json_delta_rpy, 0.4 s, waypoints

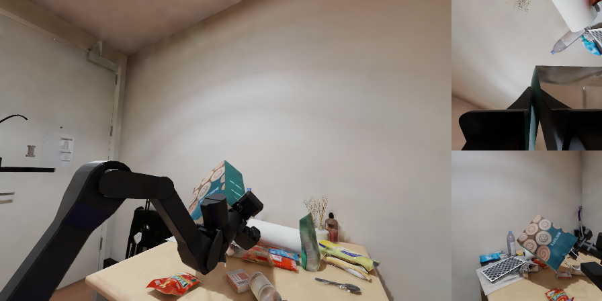R 552 -122 261, 97 -2 24, 19 72 -67, 3. Camera -38 -298 387, 92 37 10, 37 -93 3

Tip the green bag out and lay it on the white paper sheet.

{"arm": {"position": {"x": -30.8, "y": 108.3, "z": -26.5}, "rotation": {"roll": 16.5, "pitch": 14.9, "yaw": 6.1}, "grip": 0.00}}
